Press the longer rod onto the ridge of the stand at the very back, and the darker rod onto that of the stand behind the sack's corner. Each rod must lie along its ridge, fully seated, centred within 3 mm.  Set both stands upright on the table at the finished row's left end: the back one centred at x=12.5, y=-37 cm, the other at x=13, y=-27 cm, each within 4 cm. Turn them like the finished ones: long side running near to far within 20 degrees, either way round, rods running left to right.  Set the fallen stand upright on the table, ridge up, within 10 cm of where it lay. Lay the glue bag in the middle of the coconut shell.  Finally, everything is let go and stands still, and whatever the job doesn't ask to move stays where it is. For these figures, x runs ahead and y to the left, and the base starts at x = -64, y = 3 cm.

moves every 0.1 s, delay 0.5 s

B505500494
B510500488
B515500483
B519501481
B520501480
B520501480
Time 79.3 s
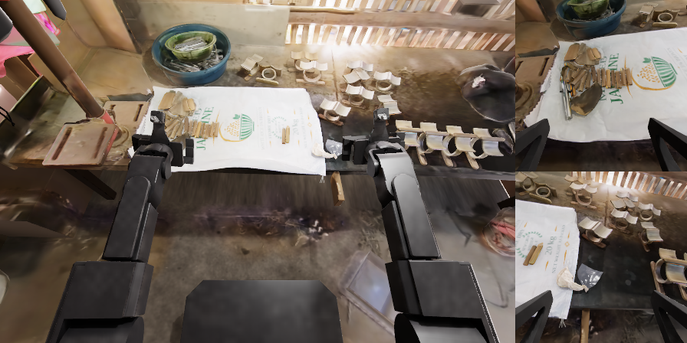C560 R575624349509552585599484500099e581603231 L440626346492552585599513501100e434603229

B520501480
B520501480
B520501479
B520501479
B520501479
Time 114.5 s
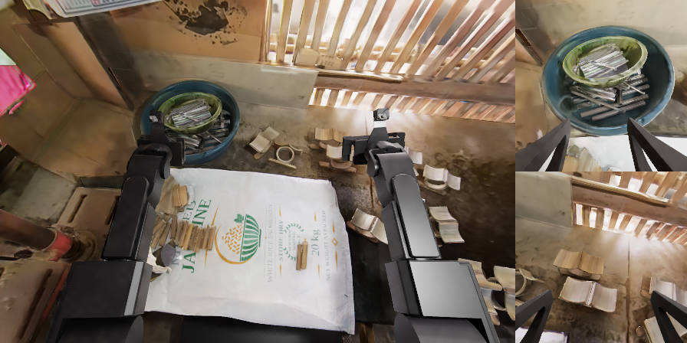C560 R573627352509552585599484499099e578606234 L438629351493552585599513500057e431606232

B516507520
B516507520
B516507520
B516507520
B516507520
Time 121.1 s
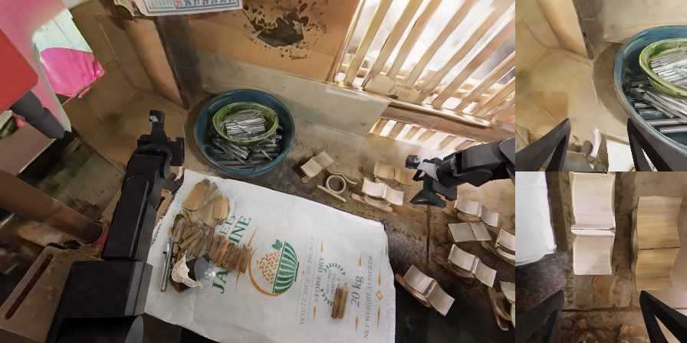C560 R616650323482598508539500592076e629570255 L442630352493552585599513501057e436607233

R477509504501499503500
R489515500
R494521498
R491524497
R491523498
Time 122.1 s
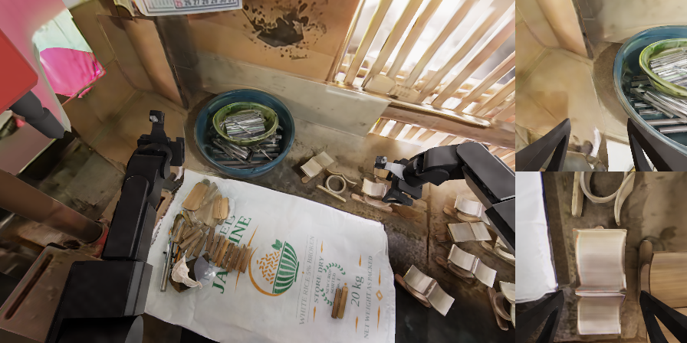C560 R601659327482598508539500592076e621578259 L442630352493552585599513501057e436607233

R492502502500500501460
R492502501500500501460
R491502501501500502460
R493502501501500501460
R493502500500500501460
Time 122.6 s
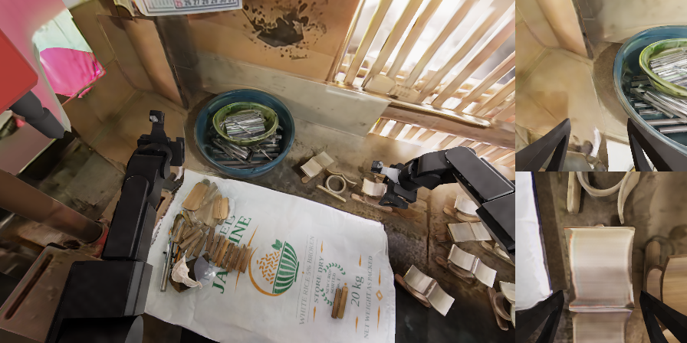C560 R601664327482598507539500592076e620578262 L442630352493552585599513501057e436607233

R493501501500500501460
R493484501
R493467501
R496454504503499502490
R504453501503499500490
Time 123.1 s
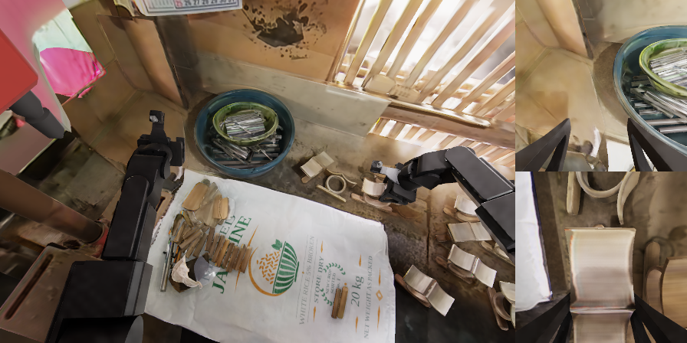C560 R601664327482598508540500592051e620578261 L442630352493552585599513501057e436607233

R509470500
R507488500
R504499496
R504500496
R504500496
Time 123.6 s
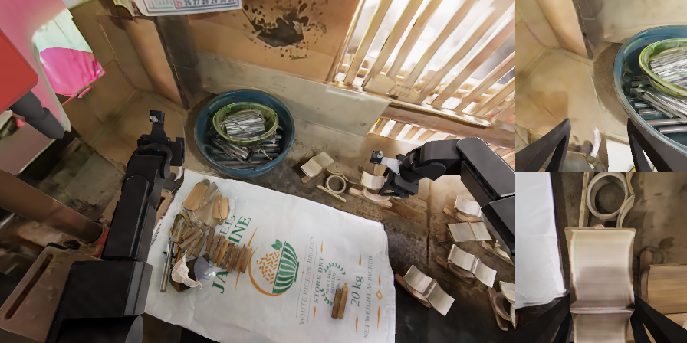C560 R596652328480598506540502592051e620579259 L442630352493552585599513501057e436607233

R504499497
R505500498
R504499499
R503499500
hold
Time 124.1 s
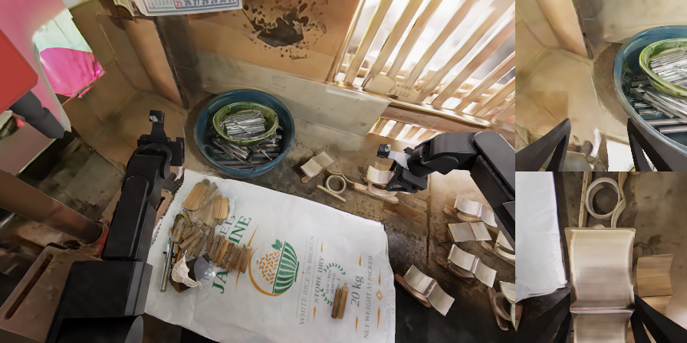C560 R597647329481598508539500592051e622578257 L442630352493552585599513501057e436607233

hold
hold
R500479494
R501457488500501500490
R505465480502507499490
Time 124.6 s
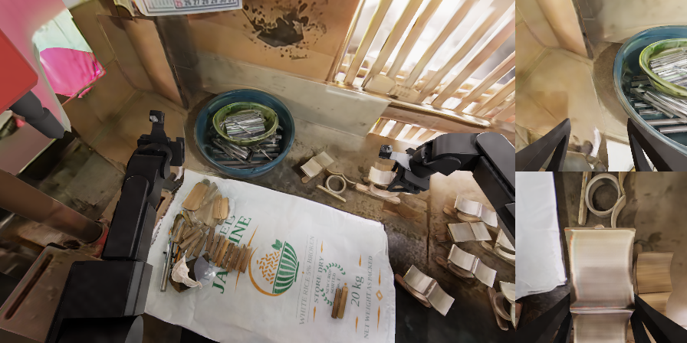C560 R599647328482598508539500592051e623578255 L442630352493552585599513501057e436607233

R506483472503514499490
R499498469500510500490
R497500469500508500490
R500495473502512500490e511492465
R502495467502512500490e513488461
R503500460499510499490
R499498464500512501490
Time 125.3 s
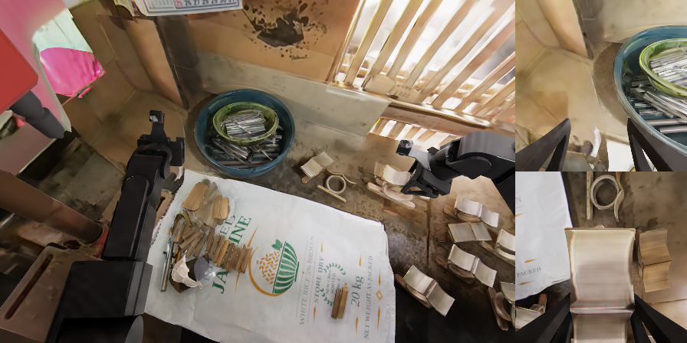C560 R601635318483598510552501586051e629576242 L442630352493552585599513501057e436607233

R499497466501512501490
R499498465501512501490
R499498465501513501490e498491460
R497500465501512501490e496492462
R497500463500511501490
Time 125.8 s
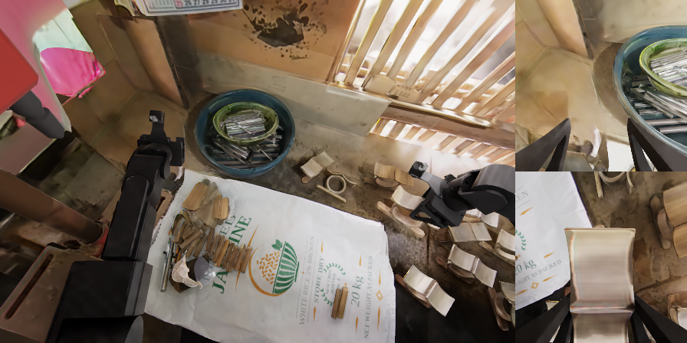C560 R603635302486598513570500572051e633574223 L442630352493552585599513501057e436607233

R499499465501514501490
R497501465501513501490
R497501464500513502490
R499500464500514501490
R500500464501514501490
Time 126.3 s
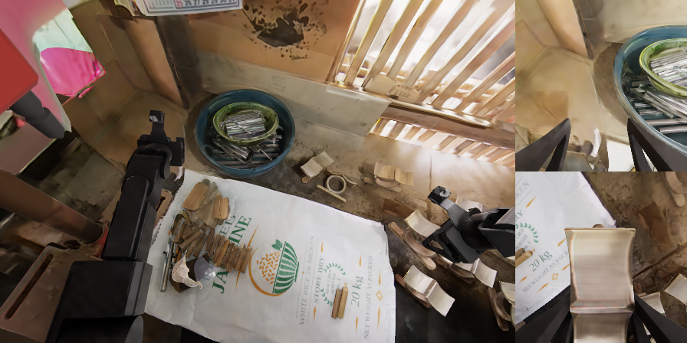C560 R605635284490598516584499554051e632570203 L442630352493552585599513501057e436607233

R499501463501514501490
R500501462500515501490
R500501464500514501490
R500501464500514501490
R501500463500515501490
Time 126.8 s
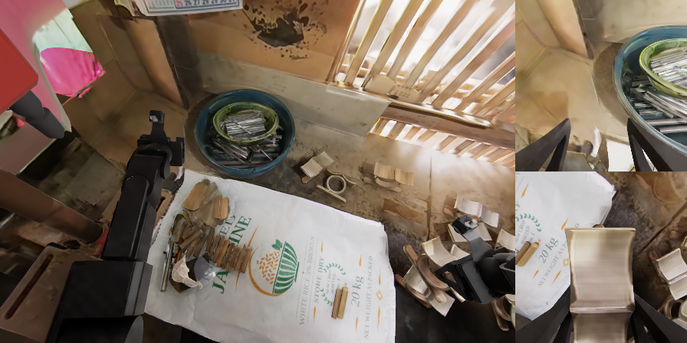C560 R607634267494598519595499532051e625567184 L442630352493552585599513501057e436607233

R501501463500514501490
R502502462500515500490
R503502462500516500490
R501502463499515501490
R501508465499514501490
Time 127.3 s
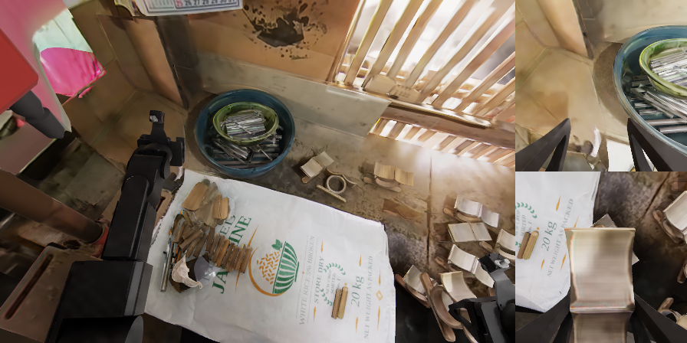C560 R608634250498598520600500509051e613562166 L442630352493552585599513501057e436607233

R502513467500515500490
R501514472499512501490
R501526479497507501490
R502536488498503500490
R500544491
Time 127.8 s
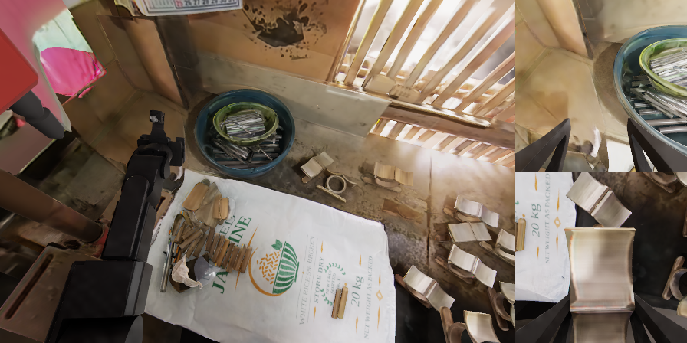C560 R610635232503598521599500485051e600555152 L442630352493552585599513501057e436607233

R494535496499502503490
R494535499499502503490
R496539502
R495537503
R495530501
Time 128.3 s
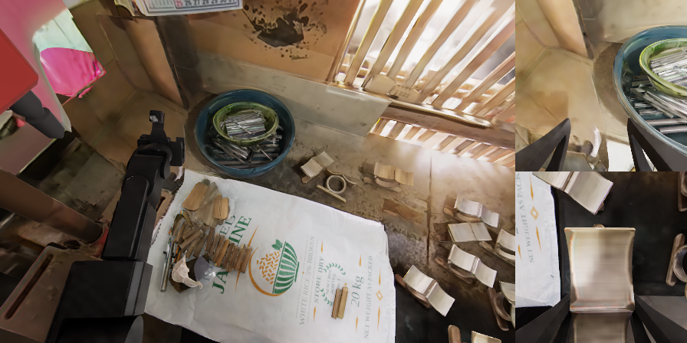C560 R613643224508598521596498474051e593556149 L442630352493552585599513501057e436607233

R495525499
R495523500
R495519501
R495514500
R495510500
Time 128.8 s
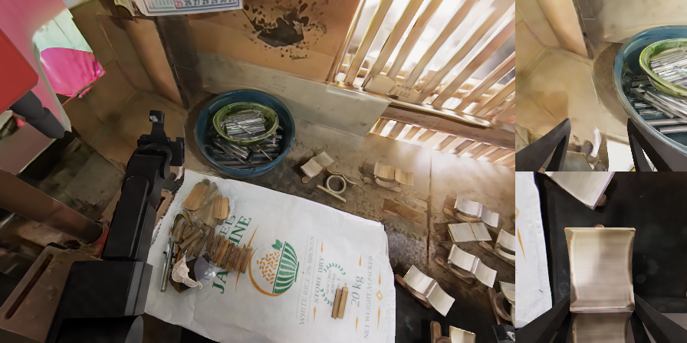C560 R614657225507598521596499472051e593564154 L442630352493552585599513501057e436607233

R494507501499500501522
R494506502499500501522
R494506502500500501520
R496505502
R498503498
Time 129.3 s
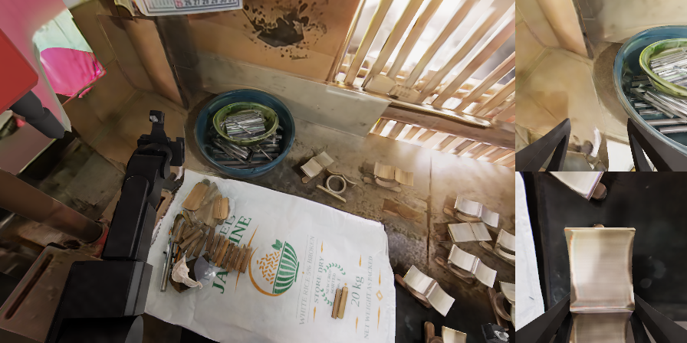C560 R614663225507598520596499472051e593568156 L442630352493552585599513501057e436607233

R498502499
hold
R499477500
R499453500
R500457503
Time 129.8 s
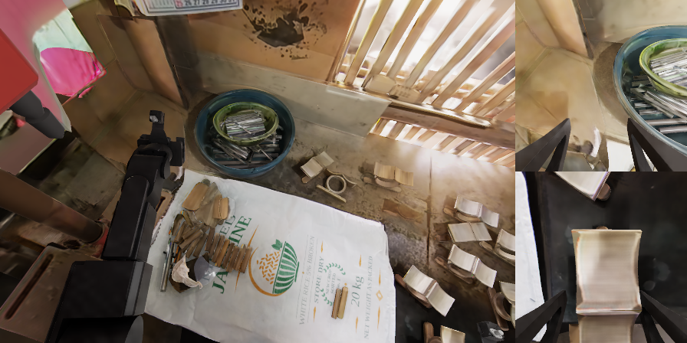C560 R613664225506598520596500472071e593568156 L442630352493552585599513501057e436607233

R504478501502499498500
R502495501
R502496501
R502496501
R503496501
R502496502
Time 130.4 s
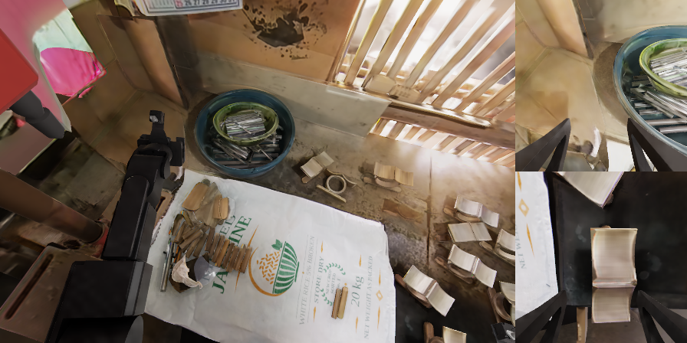C560 R611654225505598519596500473071e593563153 L442630352493552585599513501057e436607233

R502497502
R501498501
hold
hold
hold
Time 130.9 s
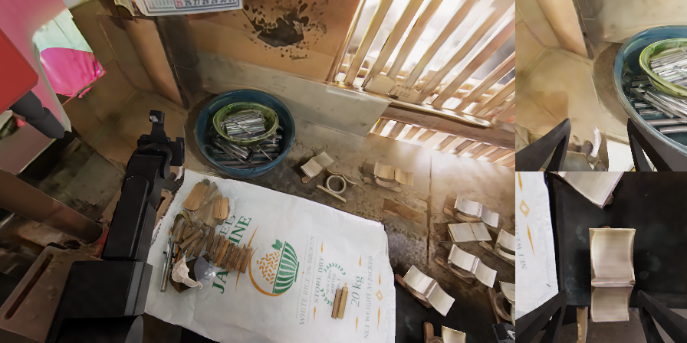C560 R611653225505598520596500473071e593563153 L442630352493552585599513501057e436607233

hold
R500498514500495499500
R501497529499490499500
R501495541500486498500
R499495549502485498500
R496496544501485499500
R497498541500485499500
R499497543500485498500
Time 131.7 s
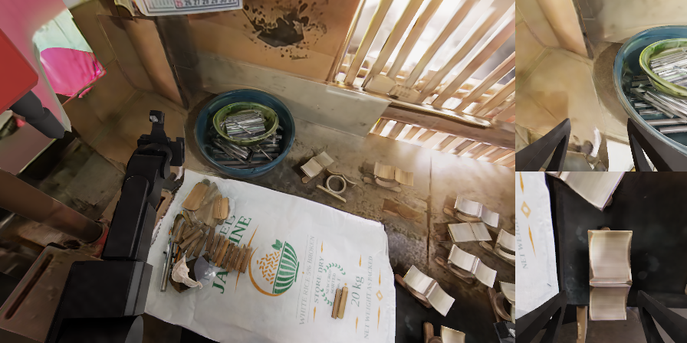C560 R612652226505598518597500475071e595563154 L442630352493552585599513501057e436607233

R498497542500486498500
R499498539500487499500
R500500538500486499500
R502502537499486498500
R502502537498487498500
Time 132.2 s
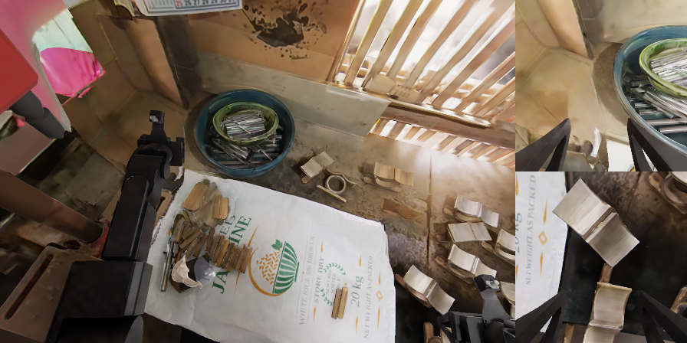C560 R613649246504598519600497498071e607569166 L442630352493552585599513501057e436607233

R501502537498488498500
R502502538498487498500
R502503536498487498500
R504503536498488498500
R503505536498488498500
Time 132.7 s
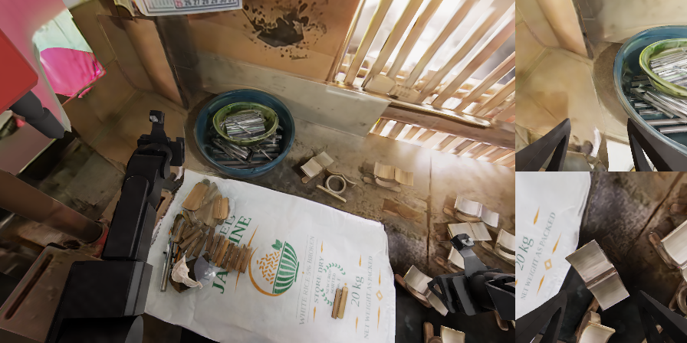C560 R612647265502598520598494521071e618574181 L442630352493552585599513501057e436607233

R503505536498488498500
R505505536498488498507
R506505536498488497507
R507506535498488497500
R506506535498488497505
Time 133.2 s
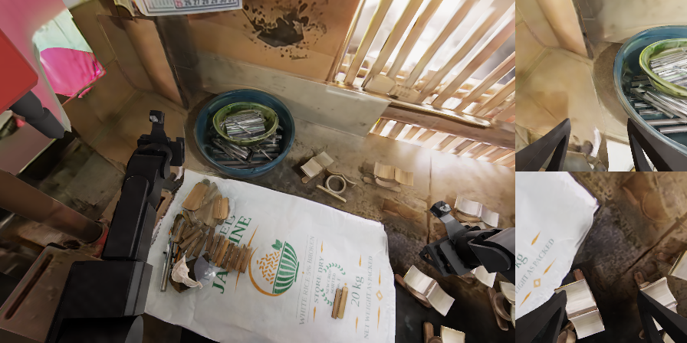C560 R611646283500598519590492543071e626576200 L442630352493552585599513501057e436607233

R508507535497489497500
R508507535498489497500
R509507536498489496505
R508509534497489496500
R506509535497489497500
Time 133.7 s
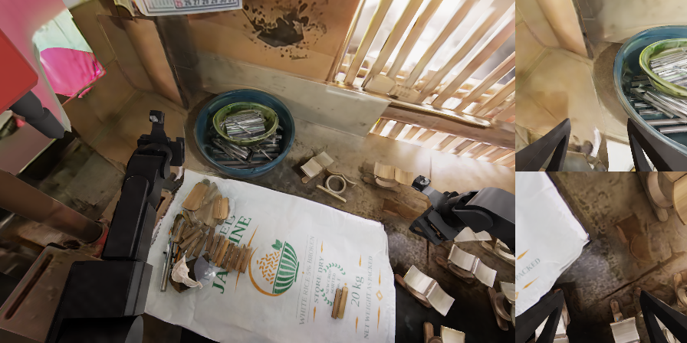C560 R611646301497598518577491563077e630578220 L442630352493552585599513501057e436607233

R504509535497489498505
R501510534497489499505
R502509531497491498500
R503508519497495498500
R502508514497496499500
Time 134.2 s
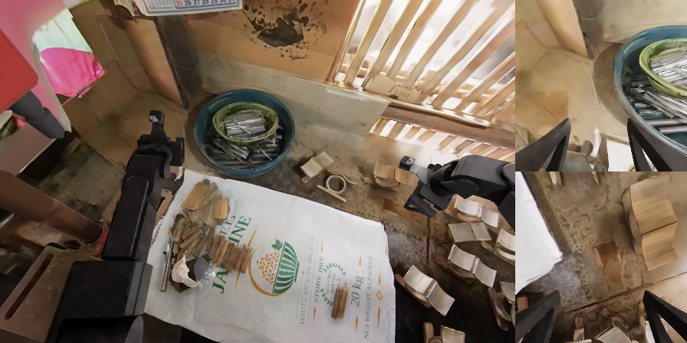C560 R612647320498599516561488579084e629576241 L442630352493552585599513501057e436607233

R502509513497494498500
R501506516498495499500
R500503515499496499500
R502505509498497498500
R501506506497497498500
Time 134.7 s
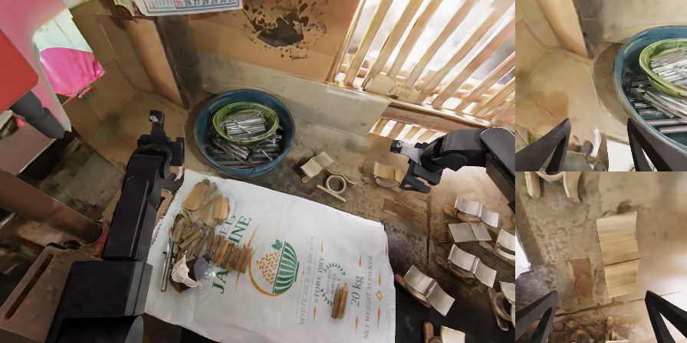C560 R613648335497599515547488588087e626573260 L442630352493552585599513501057e436607233

R500504507498497499500
R501503508499497499500
R502503507498498498500
R501504505498498498500
R500503504
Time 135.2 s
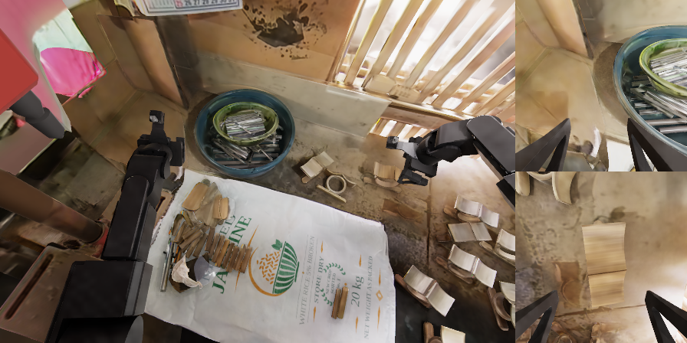C560 R613650341497599514539488591087e623569269 L442630352493552585599513501057e436607233

R501503500
R503502499
R502502500
R502502500
R502502500
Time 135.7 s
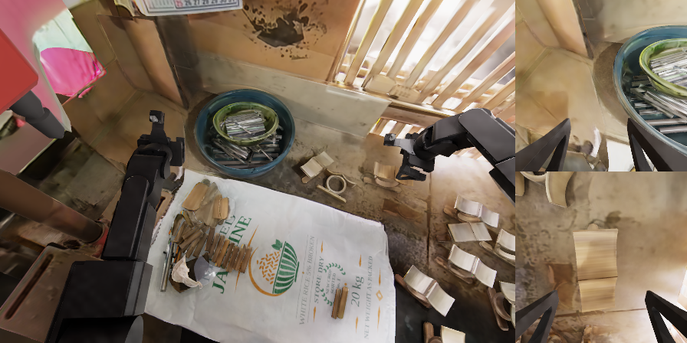C560 R612650345497599513535489593087e621567274 L442630352493552585599513501057e436607233

hold
hold
hold
hold
hold
R500510501
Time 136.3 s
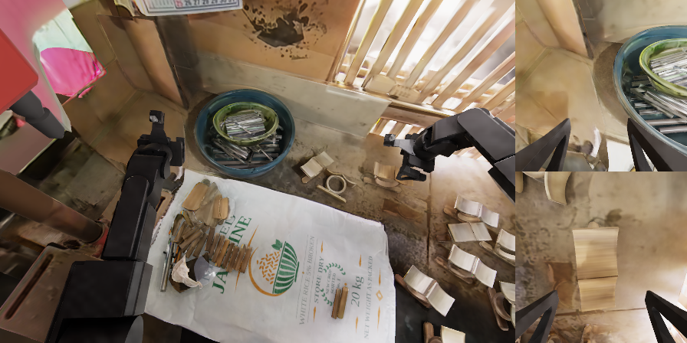C560 R613651345498599513535489593087e620567275 L442630352493552585599513501057e436607233

R500519501
R499524498
R501523497
R503521497
R503520497
R502515497
R502511497
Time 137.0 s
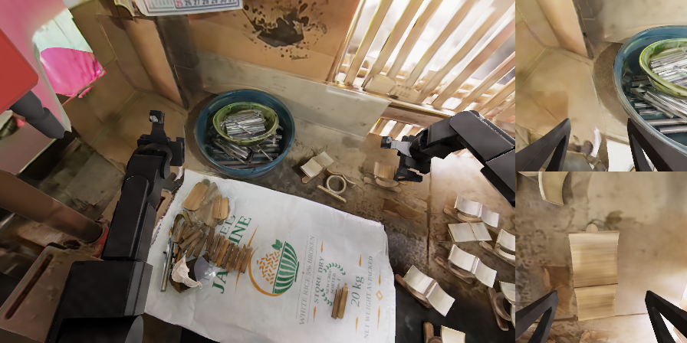C560 R612655345497599513534489593087e618567277 L442630352493552585599513501057e436607233

R502505499
R502502500
R500500500500501500460
R500500500500500500460
R499500501500500501460
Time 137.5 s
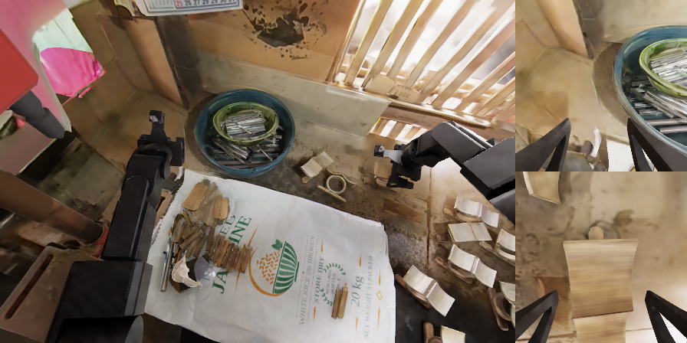C560 R612664345497599512534490593087e613568282 L442630352493552585599513501057e436607233

R499500501500500501460
R500500500500500500460
R500500500500500500460
R499500500500500500460
R500483500
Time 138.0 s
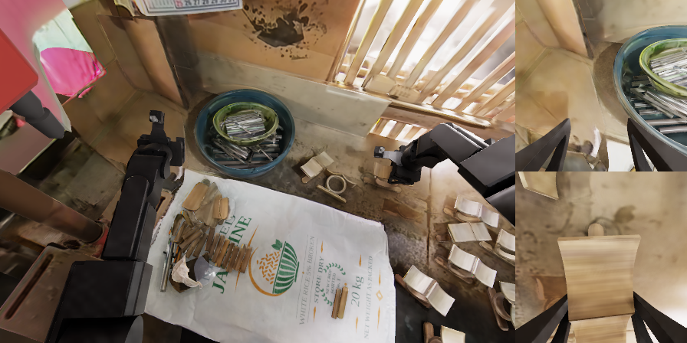C560 R613665345498599512535490593053e612568283 L442630352493552585599513501057e436607233

R499466500
R501453505504499502490
R506453501503500501490
R503472501
R499490503503499501490
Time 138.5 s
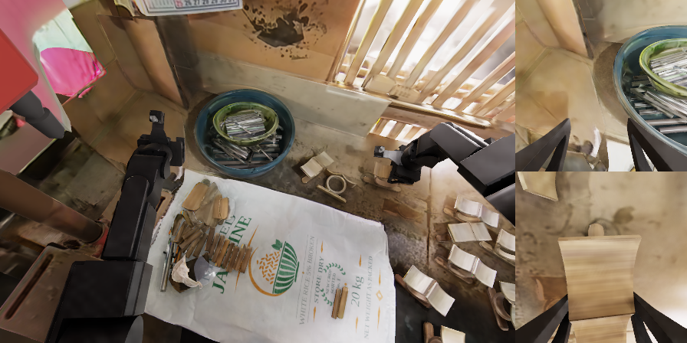C560 R613664344499599510535491593053e612567283 L442630352493552585599513501057e436607233

R502501498
R502501497
R501502496
R501502496
R501501497
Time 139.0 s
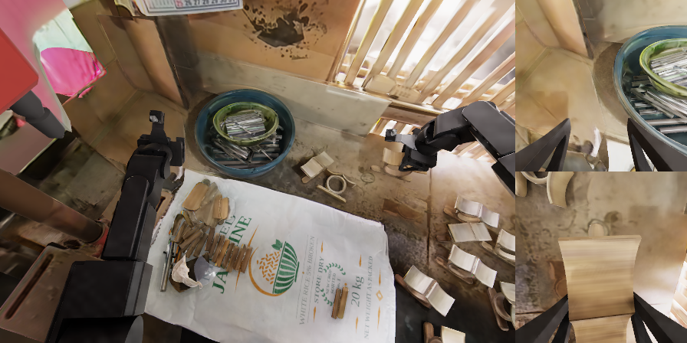C560 R612647346498599512535490593053e621566275 L442630352493552585599513501057e436607233

R502500499
R503499501
R503499500
R503499500
hold
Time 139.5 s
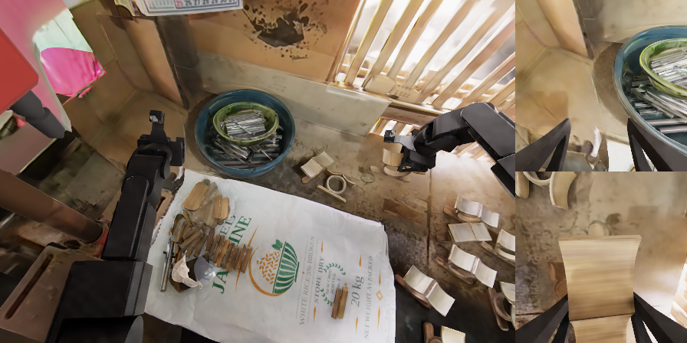C560 R612647345497599512534490593053e621566275 L442630352493552585599513501057e436607233

hold
hold
hold
R501480494
R502459489500501500490
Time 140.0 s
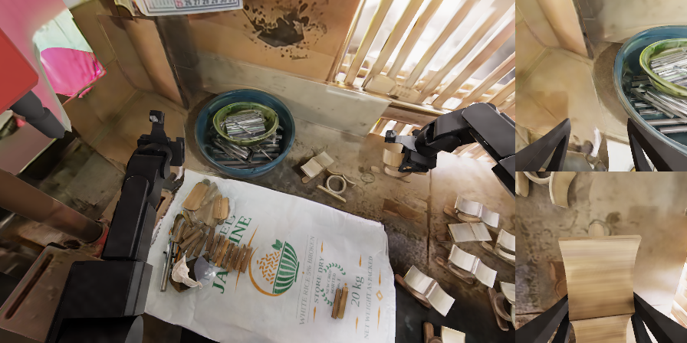C560 R612647345497599512534490593053e622566273 L442630352493552585599513501057e436607233

R506466480502506500490
R506485471503512500490
R501502464500511500490
R501504463499509500490
R503498468501510501490
R506495466502510500490
R503500473500506499490
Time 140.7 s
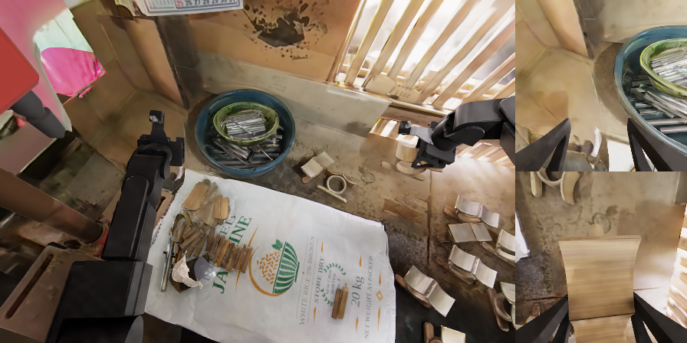C560 R615635340498599512542489590053e627568264 L442630352493552585599513501057e436607233

R500501473500506500490
R500498473502510501490
R505500461500510500490
R502502471499506500490e508492474
R502499475500506500490e508490476
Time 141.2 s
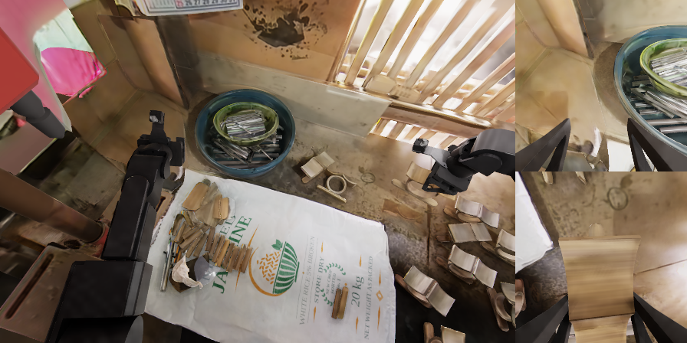C560 R618636322501599511560490580053e632572244 L442630352493552585599513501057e436607233

R504497471501509499490
R503502458499510500490
R498503470499506501490
R501499476500507500490
R504497473501510500490e504487473
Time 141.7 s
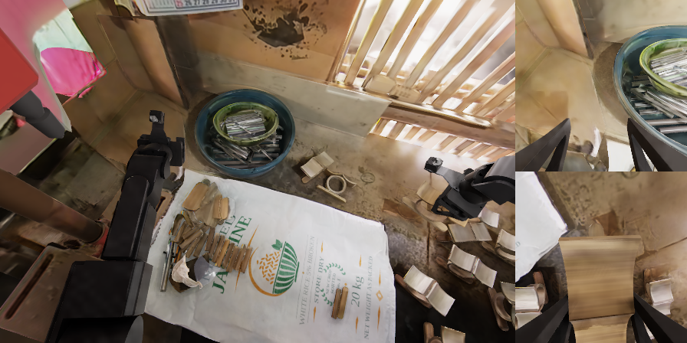C560 R620636308503599512572490569053e635571229 L442630352493552585599513501057e436607233

R503501460500511501490e503485465
R501502469498506500490
R501499475500507500490
R501498473502510501490
R501503458499512501490
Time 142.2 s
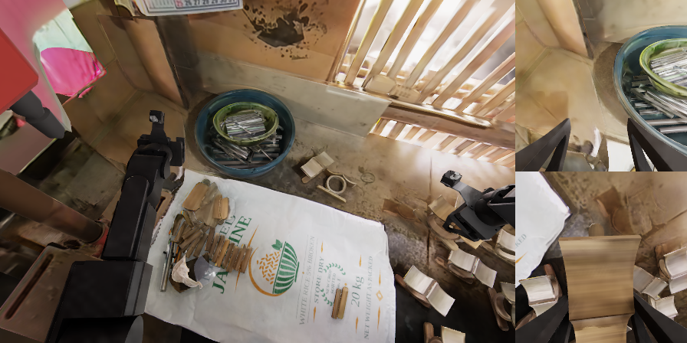C560 R623636295505599512583489555053e636568215 L442630352493552585599513501057e436607233

R496506468498508502490
R498502474500507502490e493494476
R502500471501511501490e491492471
R502503457499512501490
R497505468499508502490
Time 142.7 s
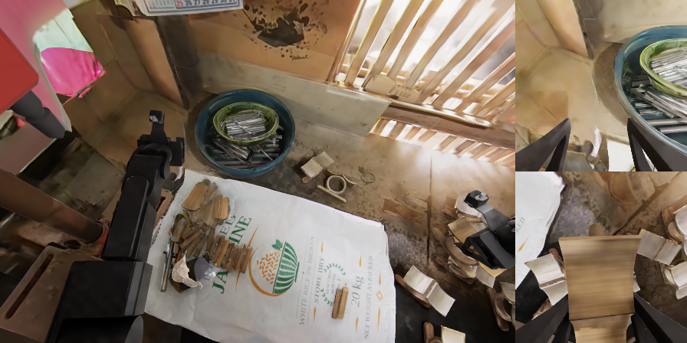C560 R627635279509599511591487540053e637562201 L442630352493552585599513501057e436607233

R499502472500509501490
R503500470501511501490
R502502459500513502490
R499505467498509502490
R500502472500509501490
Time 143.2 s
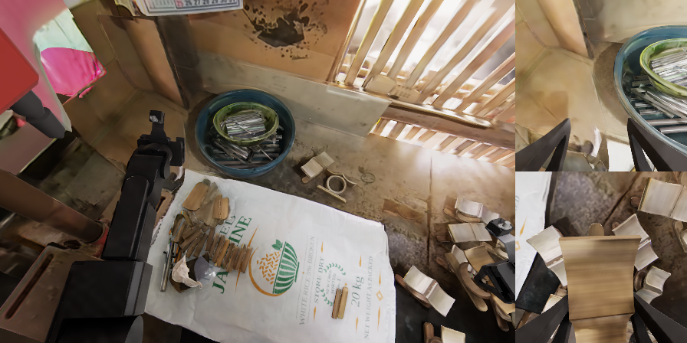C560 R629636264510599508596489525053e632559187 L442630352493552585599513501057e436607233

R502500469501511501490
R503502457499514501490
R500504467498510501490
R501502472500509501490
R502501469501511501490
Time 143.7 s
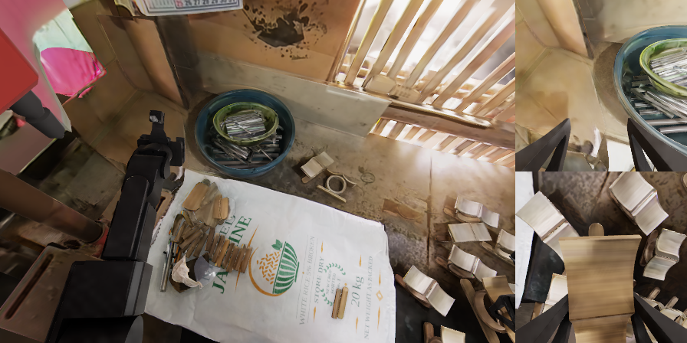C560 R631636250511599507599489508053e626556174 L442630352493552585599513501057e436607233

R503503456499514501490
R500504468498510501490
R503510472499509501490
R504517471500510501490
R504519464497512501490
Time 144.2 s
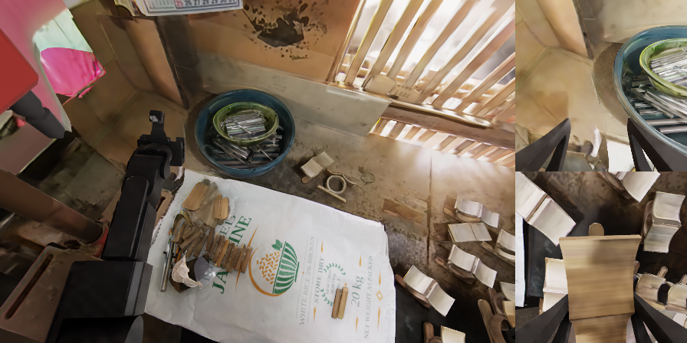C560 R634636237512599507599489491053e619553165 L442630352493552585599513501057e436607233

R501529472497508501490
R501536486498503500490
R498544489498502501490
R493534494499502503490
R494533492498502503490
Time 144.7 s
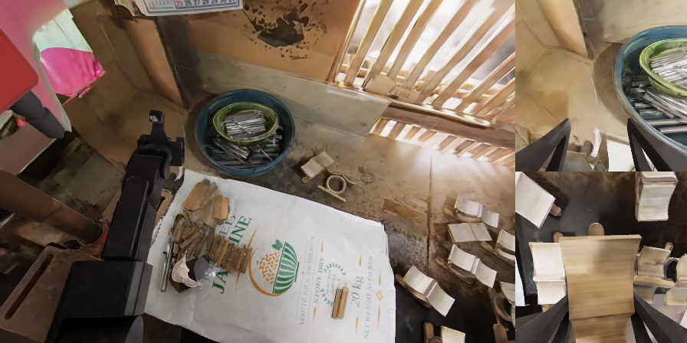C560 R636638225512599506597490476053e612552158 L442630352493552585599513501057e436607233

R495539493
R494535495498501502490
R493527494498502502490
R494522493
R492522494
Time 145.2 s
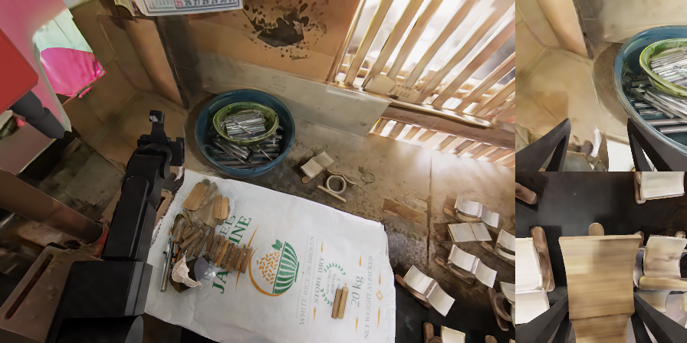C560 R638651221514599505595488472053e609557159 L442630352493552585599513501057e436607233

R492520496
R492514495
R493510495
R492508496499500502520
R492507496499500502520
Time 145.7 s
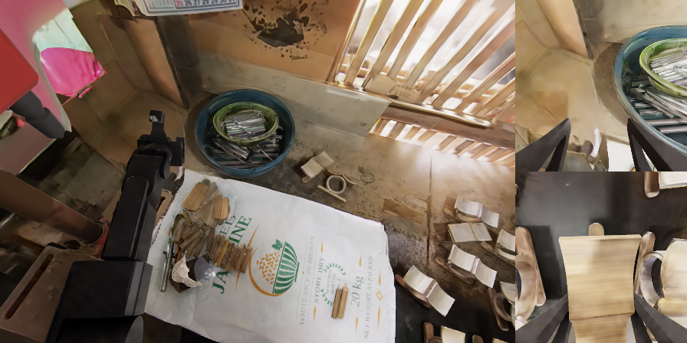C560 R639661220514599504595488471053e610563163 L442630352493552585599513501057e436607233

R493507496499500502518
R493507496
R494506497e494506499
R496504499e494505499
hold
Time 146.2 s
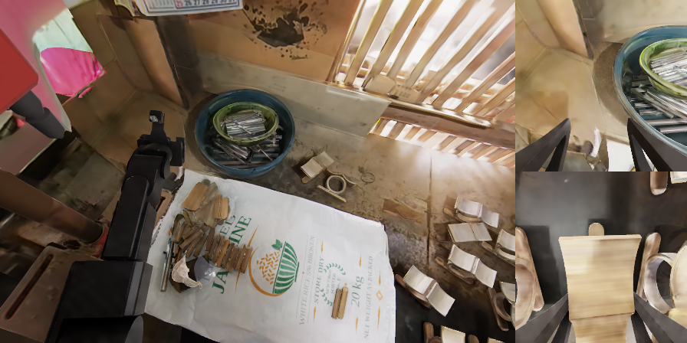C560 R639664220514599504595488471061e609565164 L442630352493552585599513501057e436607233

R502475500
R503451500
R503457503502499498500
R503480503501498497500
R501495505
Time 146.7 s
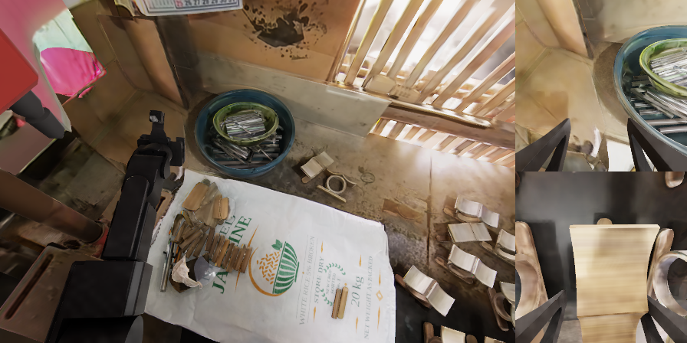C560 R636666219512599504595490471070e608565163 L442630352493552585599513501057e436607233

R501496506
R501497505
R500497505
R501497504
R501498503
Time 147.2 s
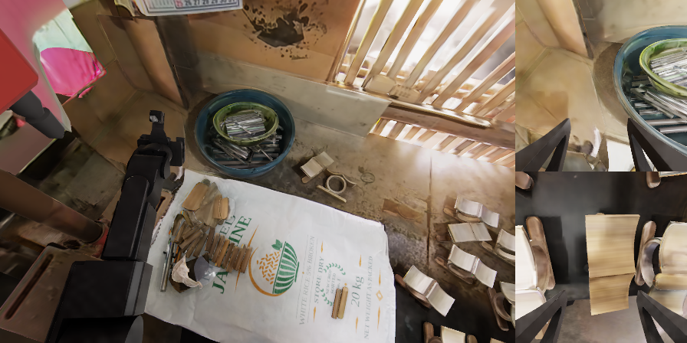C560 R636655218511599502595490470070e608559159 L442630352493552585599513501057e436607233

R502499502
hold
hold
hold
hold
